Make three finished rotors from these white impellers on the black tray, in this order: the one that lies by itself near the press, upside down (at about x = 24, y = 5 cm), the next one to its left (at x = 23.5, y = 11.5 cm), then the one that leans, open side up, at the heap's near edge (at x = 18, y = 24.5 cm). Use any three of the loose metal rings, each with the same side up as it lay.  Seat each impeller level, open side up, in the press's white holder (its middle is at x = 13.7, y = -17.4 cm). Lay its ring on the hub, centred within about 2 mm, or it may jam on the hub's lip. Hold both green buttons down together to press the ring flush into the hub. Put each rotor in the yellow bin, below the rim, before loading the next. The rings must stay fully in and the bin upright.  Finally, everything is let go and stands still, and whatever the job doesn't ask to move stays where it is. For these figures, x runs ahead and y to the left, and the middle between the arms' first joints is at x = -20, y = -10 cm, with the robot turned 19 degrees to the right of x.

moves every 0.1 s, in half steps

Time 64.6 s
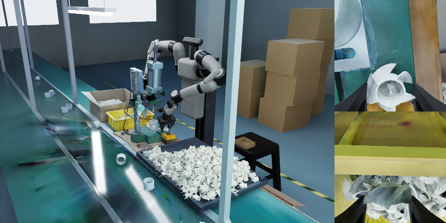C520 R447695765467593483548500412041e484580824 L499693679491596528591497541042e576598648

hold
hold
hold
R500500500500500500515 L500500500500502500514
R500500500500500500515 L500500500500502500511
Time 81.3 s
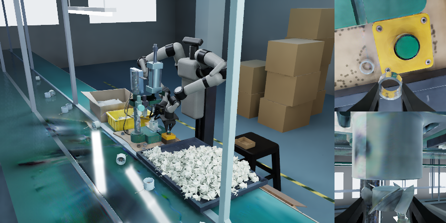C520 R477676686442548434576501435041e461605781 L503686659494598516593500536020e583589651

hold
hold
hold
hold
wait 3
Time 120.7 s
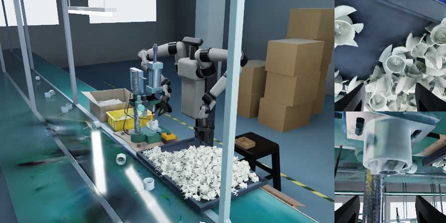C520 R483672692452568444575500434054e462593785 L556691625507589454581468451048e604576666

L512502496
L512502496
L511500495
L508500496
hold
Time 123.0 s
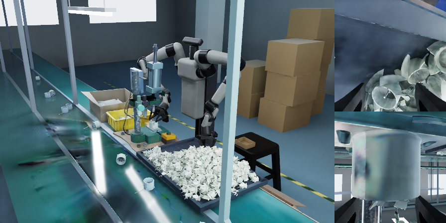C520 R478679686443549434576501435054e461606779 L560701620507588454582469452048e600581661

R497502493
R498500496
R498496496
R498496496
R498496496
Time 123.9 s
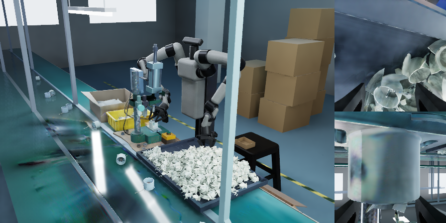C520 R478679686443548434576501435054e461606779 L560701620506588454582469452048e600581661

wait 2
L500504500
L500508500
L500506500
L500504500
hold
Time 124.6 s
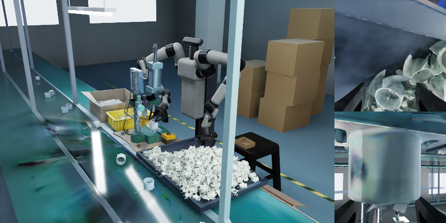C520 R477679686442548434576501435054e461606779 L560702620506588453582469452048e599582660

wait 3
R502500501500500500495 L501502503500498500495
R500500500500500500495 L500502500500498500495
R500502500500500500492 L502500501500500500492
R500502500500500500492 L501500503500500500492
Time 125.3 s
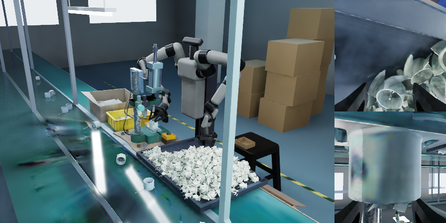C520 R477679686442548434576501435045e461606779 L560702620506588453582469452043e599582660

R502500501498500499492 L502500501500500500495
R502500501498500499492 L502500501500500500495
R502502501500500500492 L502500501500500500506
R502502501500500500495
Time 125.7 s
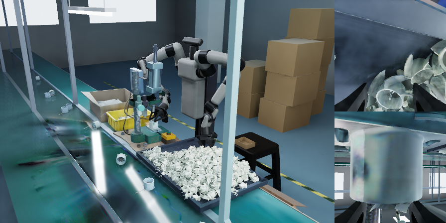C520 R477679686442548434576501434041e461606779 L560702620506588453582469452043e599582660

R503500499500498500495
R501500498500500500506
hold
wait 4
R500486500 L504488515
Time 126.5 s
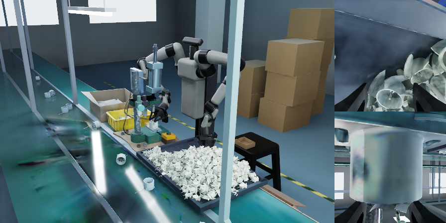C520 R477679686442548434575501434041e461607779 L560702620506588453582469452043e599582660

R499474502 L509476533
R503470524502502497500 L496472538511488502500
R508472542503502495500 L485472529517478504500
R508482563507506493500 L471472512516478508500
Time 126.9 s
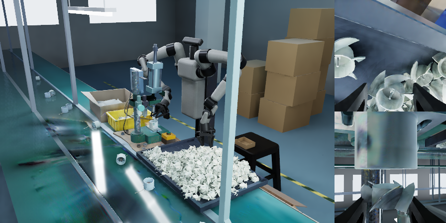C520 R480674690443550435575499434041e461602783 L558698627508592462587475457043e602579663

R502494579513510492500 L466476511514480507500
R502492576511510491500e512476568 L476484515516480506500
R485492576511512491500e519472580 L476484515516482506500
R471498579511512491500 L475482512516482506500
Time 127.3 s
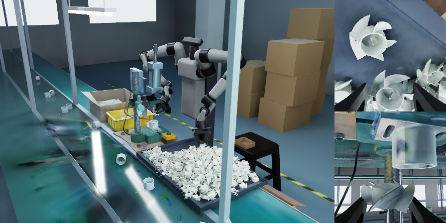C520 R480673704443558442571499430041e464596795 L554695630508596473593483468043e602578663

R466502579512512489500 L477482509514480504500
R464498575512512489500 L477482509514480504500
R462494571511512491500 L476482510516482506500
R463494574511512491500e555458580 L473482511514482507500
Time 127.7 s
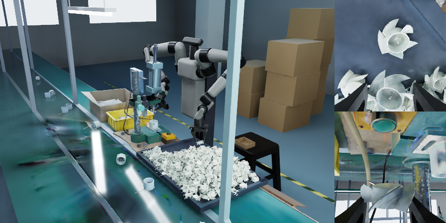C520 R475673716445566450567499426041e470587807 L550692632508598484597489478043e601577663

R460496574513512487500e560462579 L473482511516482506500
R456498572513514485500 L475484512516480506500
R457498568512514486500 L474484509514482504500
R457502560514514483500 L467482517516478506500
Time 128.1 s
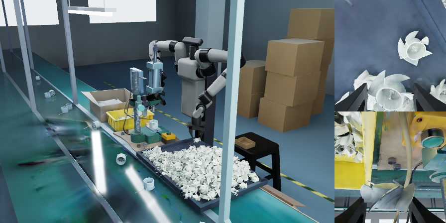C520 R468675732450578462560500420041e481580820 L544689636505600498600495493043e601577662

R457510560516516477500 L457478521518476509500
R466506540511510483500 L467484517512484508500
R469512539510510485500 L463490526508484506500
R475514537511510481500 L449490543511480509500
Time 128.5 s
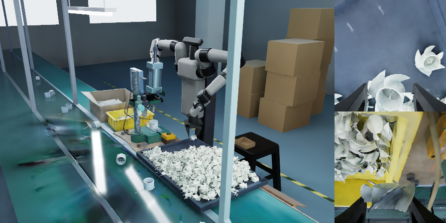C520 R462677740459587473554499416041e485577823 L538686640500600506600500509043e600577662

R471514536512510482500 L444490551512484511500
R478528529509508487500 L443492549508486510500
R487540520507506490500 L443496549503484509500
R494552520506506487500 L437496561505486511500
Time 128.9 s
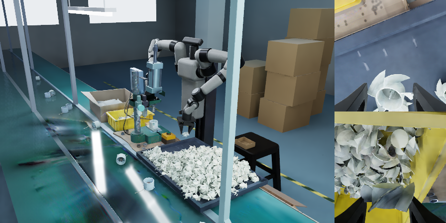C520 R458683746466592481550501413041e483578822 L527685649492599509598506521043e598578660

R496530509503504492500 L459496540504492508500
R496526502 L461496536504492508500
R500534500 L453498545503488509500
R502544501 L439498565505488511500
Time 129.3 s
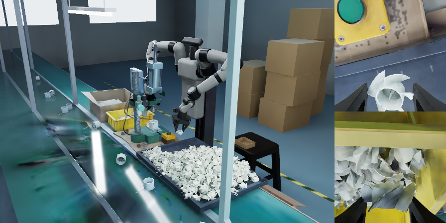C520 R457690746467593482549500413041e479581820 L518685656486599510595511529043e596580658

R501528503 L460500545504494508500
R503518502 L463500540503494507500
R500516500 L456500548504488508500
R499518502 L444500566506488509500
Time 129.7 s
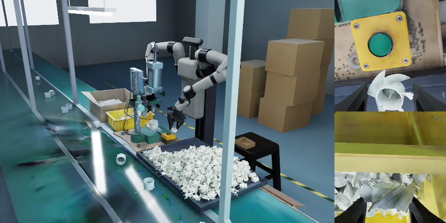C520 R457694746467593482549500413041e477584818 L510685663480598509592515537043e592584655

R502512501 L448504571506494506500
R501504503 L459506561502498504500
R501502503 L466506554502500504500
R501502503 L474504543e462508492
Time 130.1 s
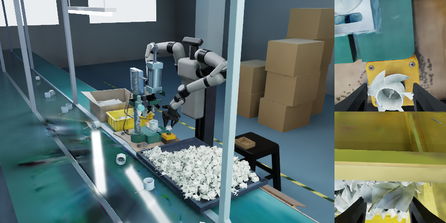C520 R457695746467593482549500413041e476585818 L503686674478597510590517540043e585589652

R501502503 L481508535e465504495
R502502504 L482508519
R501502503 L480506508
R501502503 L488508511
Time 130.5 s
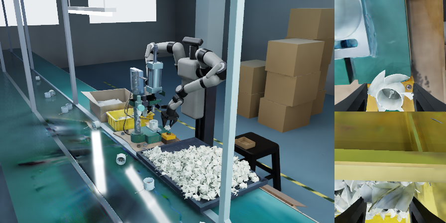C520 R457695746467593482549500413041e476585818 L501688679478597510590517539043e579590651

R502502504 L491506511
R502502504 L496510507
L495510504e483496500
L496512502e483496500
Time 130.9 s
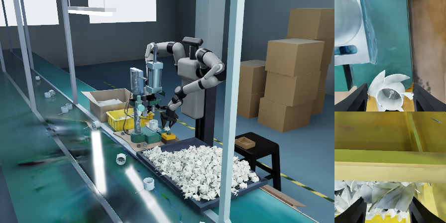C520 R457695746467593482549500413041e476585818 L500691680478597510590516540043e577592650

L495508504
L493504503
L496502499
L496500499
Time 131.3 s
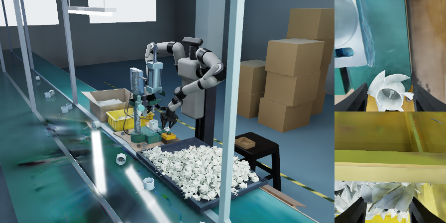C520 R457695746467593482549500413041e476585818 L500691680478597510590516540043e576592650

L497500501
hold
L496500499
hold
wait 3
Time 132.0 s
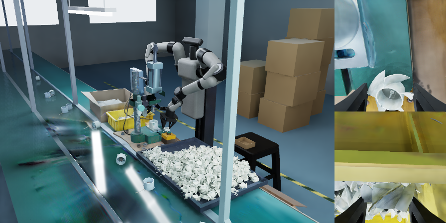C520 R457695746467593482549500413041e476585818 L500691680478597510590517540043e576592650

R500500500501500498515 L500500500502498501514
R502502501501500498515 L500500500502498501511
R498500499500500500511 L501500498500500500507
R495496497
